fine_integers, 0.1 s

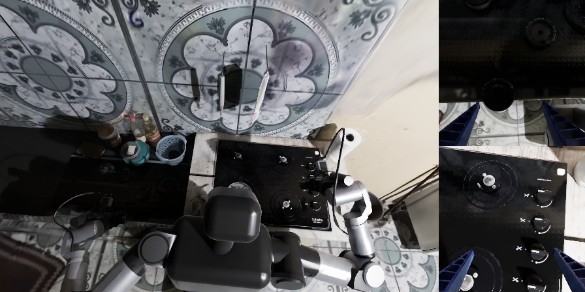R 357 -410 245, 57 9 -82, 17 -99 0, 103. L 153 514 98, 51 0 -86, 0 -100 -1, 85. Camera -98 5 1267, 51 3 -86, 8 -100 1
35707,-41021,24531,-29391,-2456,-9342,10340,15292,51402,9837,-30239,66,-8325,8519

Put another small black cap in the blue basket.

35692,-41034,24508,-29378,-2465,-9354,10340,13123,53091,7989,-30313,-129,-8194,8600
